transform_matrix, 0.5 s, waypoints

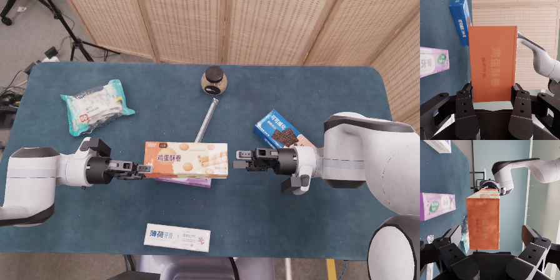R 440 -64 172, -7 100 1, 1 -1 100, 85. L 386 174 168, 7 -100 -1, 0 -1 100, 43. Camera 241 -5 842, 35 3 -94, 9 -100 0
right matrix: -0.998 0.006 -0.066 0.440 -0.066 -0.006 0.998 -0.064 0.005 1.000 0.006 0.172; gripper: 0.085
left matrix: 0.998 -0.001 0.068 0.386 0.068 -0.009 -0.998 0.174 0.001 1.000 -0.009 0.168; gripper: 0.043

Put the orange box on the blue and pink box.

right matrix: -0.998 0.006 -0.066 0.440 -0.066 -0.006 0.998 -0.065 0.005 1.000 0.006 0.172
left matrix: 0.998 0.003 0.069 0.394 0.069 0.006 -0.998 0.178 -0.003 1.000 0.006 0.172
